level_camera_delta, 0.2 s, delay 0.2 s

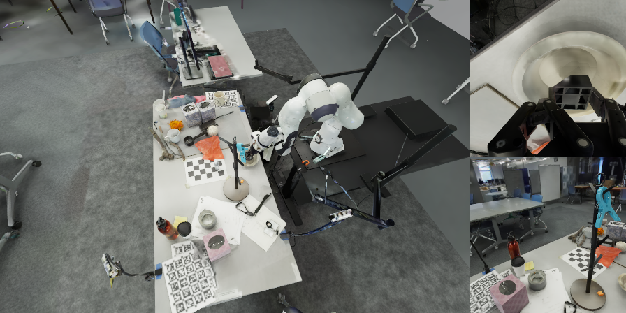R 90 1248 838, -37 92 15, -34 2 -94, 50. Camera 1298, 0 83 55, 100 0 0

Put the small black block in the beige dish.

R508523502498501498460
